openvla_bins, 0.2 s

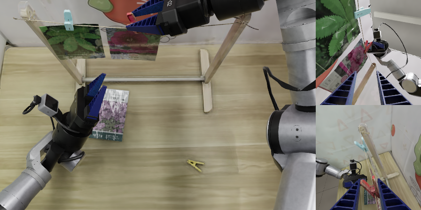R -49 -163 554, -91 10 39, 13 -84 53, 34. L -128 -52 666, 48 -66 -58, 17 72 -67, 41. Camera 954, 0 -21 -98

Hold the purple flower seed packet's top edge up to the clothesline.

130 128 124 128 125 128 113 128 128 128 128 128 128 103
